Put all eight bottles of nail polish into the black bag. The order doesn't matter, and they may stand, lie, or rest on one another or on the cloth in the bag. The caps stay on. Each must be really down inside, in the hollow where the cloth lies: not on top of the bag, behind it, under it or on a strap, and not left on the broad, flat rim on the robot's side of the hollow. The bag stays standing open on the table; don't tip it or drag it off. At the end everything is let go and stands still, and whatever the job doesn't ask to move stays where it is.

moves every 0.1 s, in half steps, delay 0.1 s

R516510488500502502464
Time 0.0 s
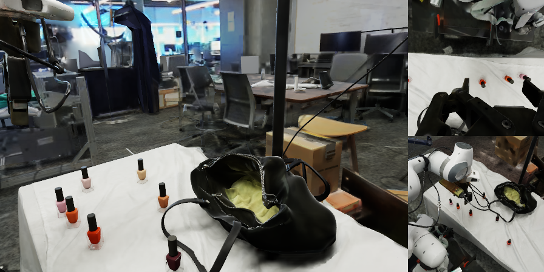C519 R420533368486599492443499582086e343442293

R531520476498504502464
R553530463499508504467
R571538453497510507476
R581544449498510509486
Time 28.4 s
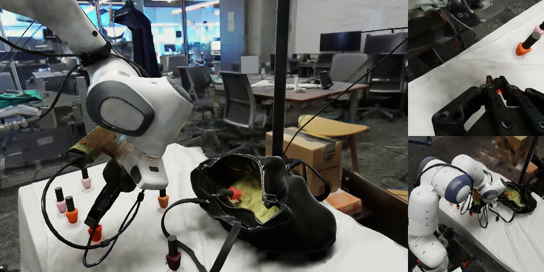C519 R437592384439579504506499600017e406452336

R569440488496500474490
R577442488495500470490
R581450487496500466490
R586460490497500462490
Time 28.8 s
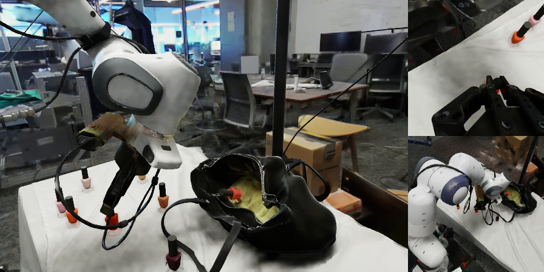C519 R447584383448585503506499600017e403449334

R588468492496500456490
R589470494496498454490
R587470496497498451490
R586468499497498451490
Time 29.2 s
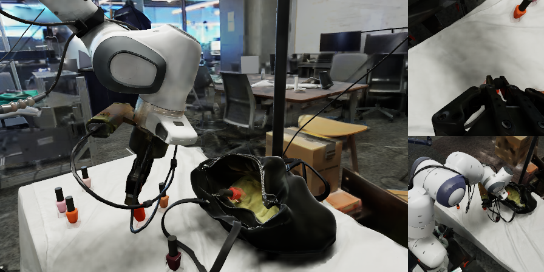C519 R462579382465594502505500600017e400447331

R584470501497500449490
R582472502499500449490
R582478502499498449490
R580482502499498449490
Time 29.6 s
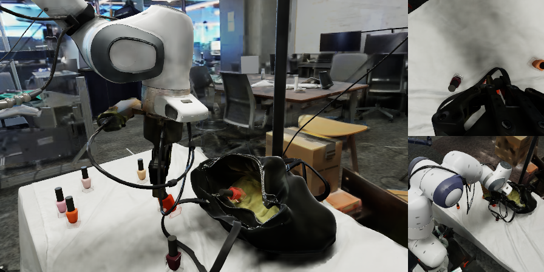C519 R476576382488599500505500600017e398446330

R580486502499498451490
R581490504499498453490
R581496506500498455490
R584502509500496457490
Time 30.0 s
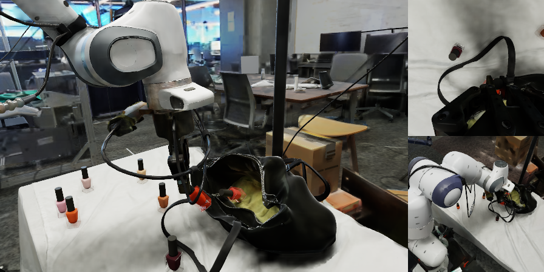C519 R490574381511599498504501600017e398446331

R585514513501496461490
R586520519502496463490
R587530523503496467490
R587534529501496469490
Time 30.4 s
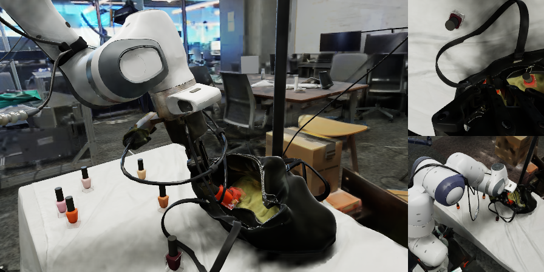C519 R503575380530595498504501600017e401448334

R579544533501496477490
R570548535501496485490
R550536532502496491490
R549528526503496493490
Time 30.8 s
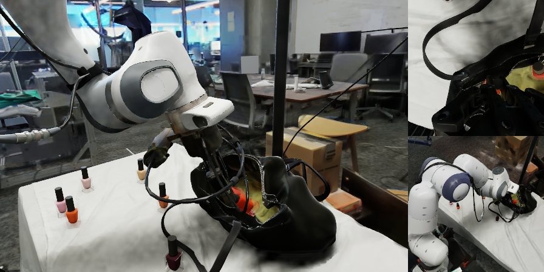C519 R513582382537593497504502600017e407454340

R546520520505496493490
R541516517507496494490
R535516517507496494490
R531514518505494497490
